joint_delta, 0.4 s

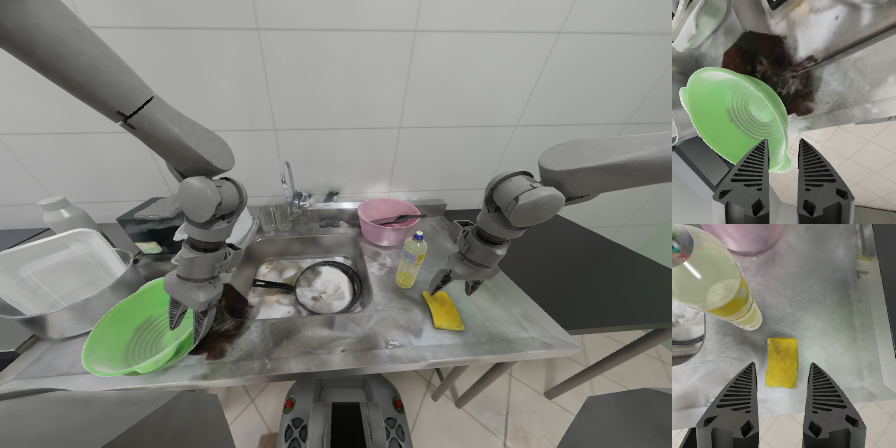R joints 85 -67 -172 -131 152 -30 -53, 241 -303 251, 17 -6 -98, -3 -100 5, 94. L joints -79 25 172 -128 -167 47 41, 114 368 283, -21 41 -89, -35 -88 -32, 54. Base. Camera -110 25 718, 84 0 -55, 0 -100 -1

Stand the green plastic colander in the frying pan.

R500500500500500500500501 L551534517499537460515495 B500500500
